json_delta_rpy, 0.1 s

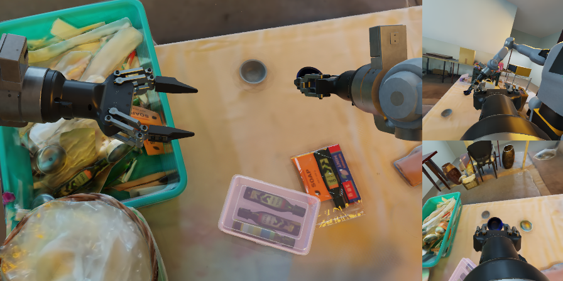R 558 -183 122, 53 25 -81, 11 -97 -23, 57. L 425 41 322, -16 -98 -11, -97 14 21, 73. Camera 116 42 975, 37 -4 -93, -10 -100 0

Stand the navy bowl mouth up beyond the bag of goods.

{"right": {"position": {"x": 6.3, "y": -8.0, "z": -19.1}, "rotation": {"roll": -4.6, "pitch": 1.1, "yaw": -0.7}, "grip": 0.45}}
